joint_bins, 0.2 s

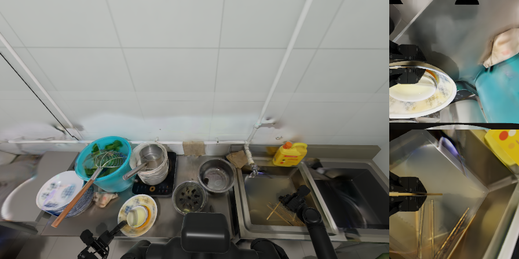R joints 32 -57 -33 -103 -121 36 -54, 378 -557 29, 41 -14 -90, -71 -67 -22, 5. L joints 61 18 64 -118 105 60 1, 193 469 45, 69 -24 -68, 49 -54 69, 12. Camera -42 22 1163, 68 3 -73, 4 -100 0

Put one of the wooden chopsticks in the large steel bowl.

127 139 119 102 110 122 113 0 134 130 126 127 131 121 128 58
